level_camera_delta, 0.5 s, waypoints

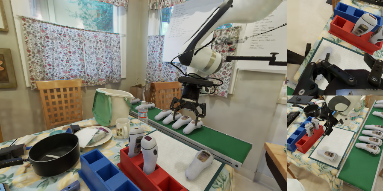R 183 265 539, -27 79 -55, -93 -7 37, 84. Camera 471, 1 27 96, 100 -4 0

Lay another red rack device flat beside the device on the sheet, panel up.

R345480484534437498499
